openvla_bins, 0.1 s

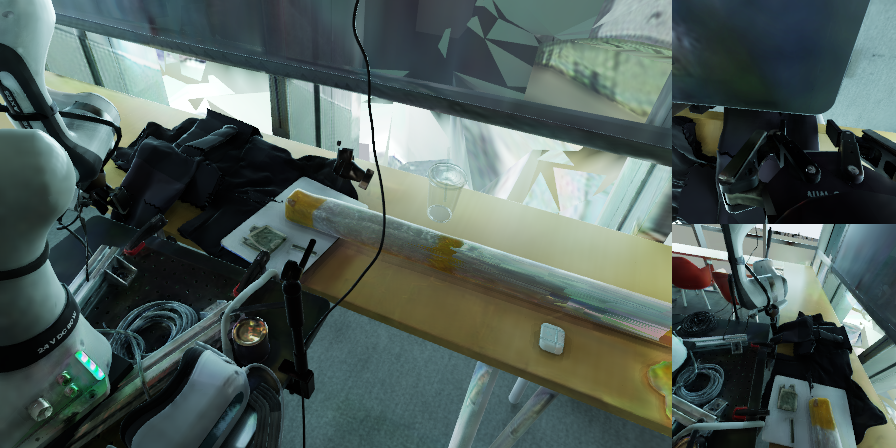R -515 -25 1112, 12 60 79, -94 -20 29, 61. Camera 745, 0 -74 -67

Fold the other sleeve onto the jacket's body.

128 129 130 128 128 128 178
